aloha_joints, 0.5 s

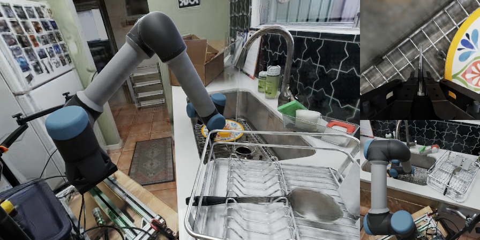R joints -208 -36 102 -150 -80 234, 588 -118 58, -2 20 -98, 99 12 0, 4. Camera -121 -622 692, 62 63 -47, 66 -74 -13
[-3.636, -0.620, 1.779, -2.613, -1.397, 4.084, 0.05]

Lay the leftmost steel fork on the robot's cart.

[-3.645, -0.654, 1.758, -2.551, -1.398, 4.079, 0.00]
